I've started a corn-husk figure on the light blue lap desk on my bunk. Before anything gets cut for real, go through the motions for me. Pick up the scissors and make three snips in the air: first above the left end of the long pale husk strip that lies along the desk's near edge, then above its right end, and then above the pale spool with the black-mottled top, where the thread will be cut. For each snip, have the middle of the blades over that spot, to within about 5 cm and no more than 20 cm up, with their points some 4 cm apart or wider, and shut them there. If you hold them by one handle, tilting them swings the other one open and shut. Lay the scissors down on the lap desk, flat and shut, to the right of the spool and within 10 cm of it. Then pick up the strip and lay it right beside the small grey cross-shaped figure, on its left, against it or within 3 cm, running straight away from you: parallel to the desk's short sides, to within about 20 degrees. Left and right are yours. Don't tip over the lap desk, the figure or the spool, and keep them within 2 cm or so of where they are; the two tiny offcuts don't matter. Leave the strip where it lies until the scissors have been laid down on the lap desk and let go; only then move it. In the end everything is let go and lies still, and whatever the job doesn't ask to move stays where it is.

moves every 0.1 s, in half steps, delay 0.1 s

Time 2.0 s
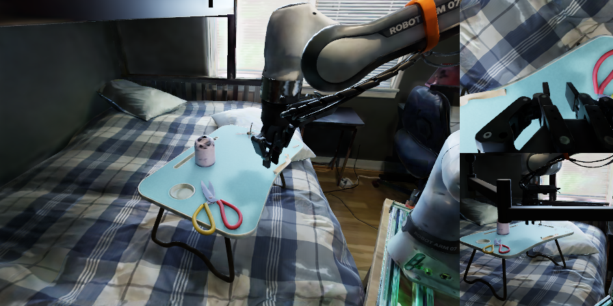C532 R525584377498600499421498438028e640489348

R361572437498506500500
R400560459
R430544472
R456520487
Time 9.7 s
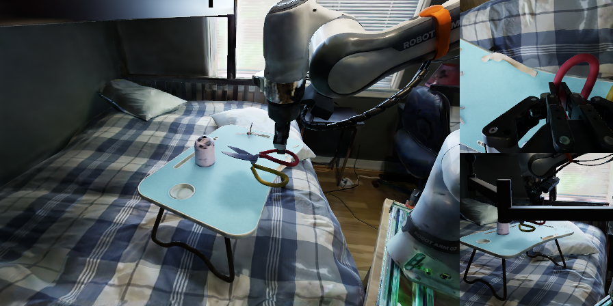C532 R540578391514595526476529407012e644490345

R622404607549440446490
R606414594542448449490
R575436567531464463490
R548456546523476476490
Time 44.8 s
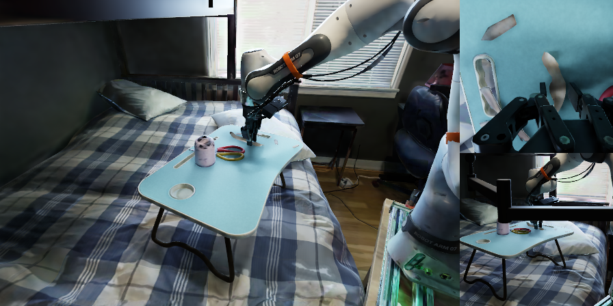C532 R524612460504600507447508415035e606499383

R503370494
R508354489498500500531
R513350486496500497531
R525366476496498497529
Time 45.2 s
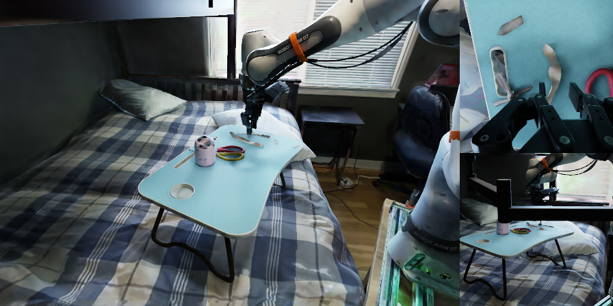C532 R523596460503600507447508416042e610496381

R532384470496498497518
R532420470496498497509
R528446473
R520472481
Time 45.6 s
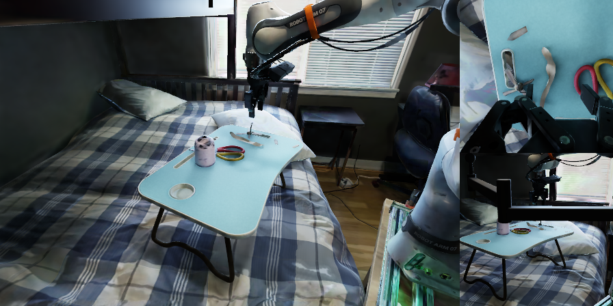C532 R526580457502600507447507416066e616493377

R515488485
R512494488
R510496488
R510494488
R510494488
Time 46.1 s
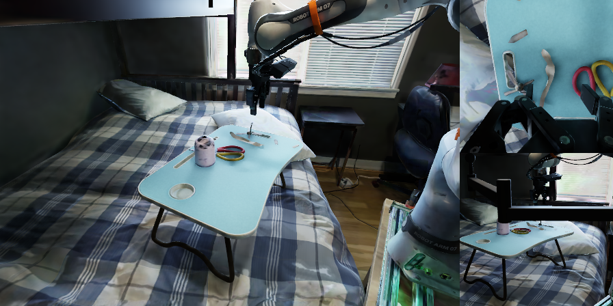C532 R527578456503600507447507416066e618493376

R508492489
R505492493
R503494496
hold
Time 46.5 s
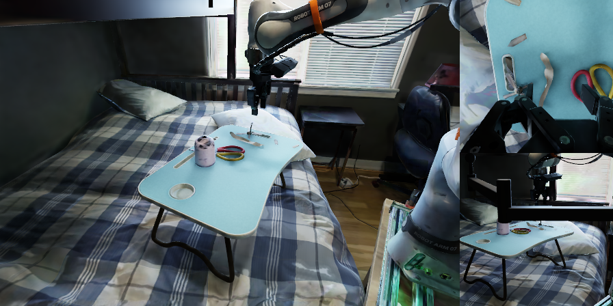C532 R528578455504600506447507415066e618493376

hold
hold
hold
hold
hold
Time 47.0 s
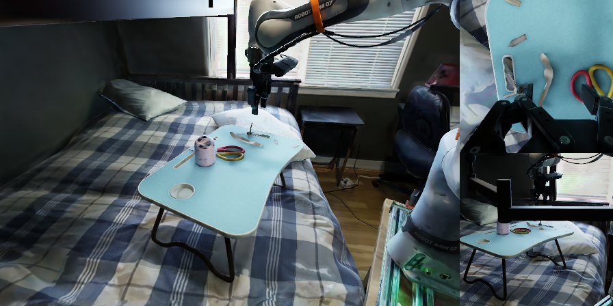C532 R528577455504600506447507415066e618492376

hold
hold
hold
hold
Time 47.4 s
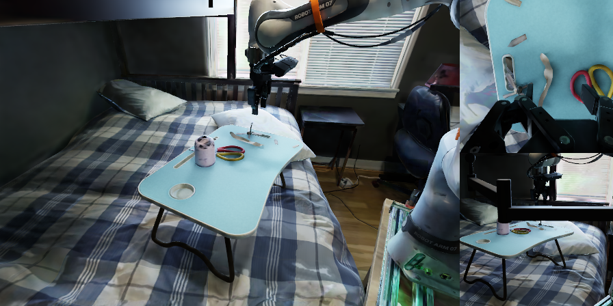C532 R528577455504600506448507415066e618492376

hold
hold
hold
hold
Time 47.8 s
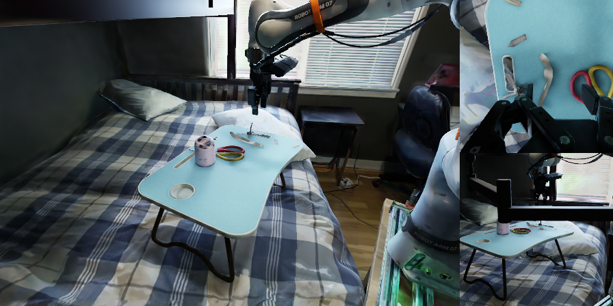C532 R529577455504600506448507415066e618492376

done
